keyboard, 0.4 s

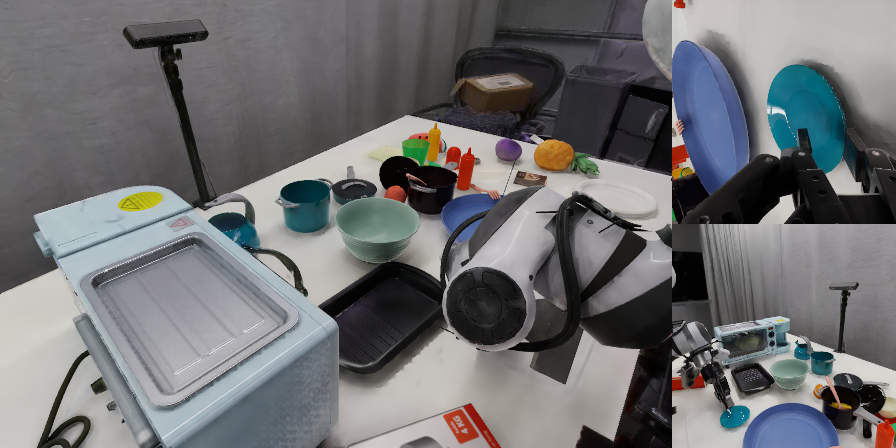R 266 473 481, 40 64 65, -34 77 -54, 30. Camera 498, -1 54 84, 100 1 0

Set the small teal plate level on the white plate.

> d2 w3
